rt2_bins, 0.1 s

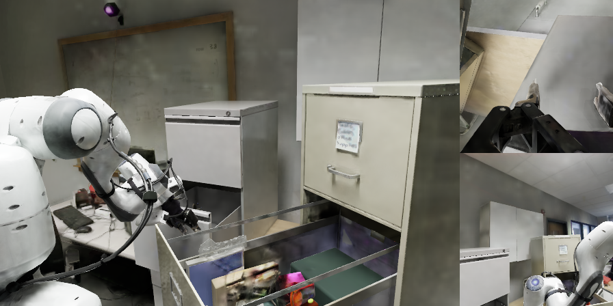R 555 116 277, 46 -29 -84, 4 95 -30, 65. Camera -182 -556 795, 81 54 -23, 55 -84 -3

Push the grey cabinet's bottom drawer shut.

0 133 129 128 128 126 127 66
